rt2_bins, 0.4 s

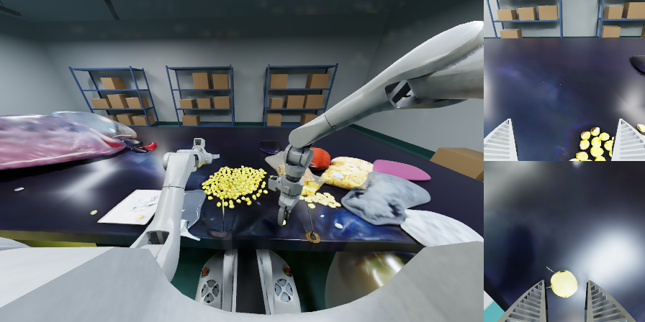R 181 -173 20, 0 0 -100, 72 -70 0, 47. L 521 230 189, 92 -1 -40, -1 -100 -1, 119. Base. Camera -244 24 566, 88 -1 -48, -1 -100 -1

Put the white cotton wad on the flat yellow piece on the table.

0 125 119 163 128 130 129 164 128 128 128 128 128 128 3 128 128 128
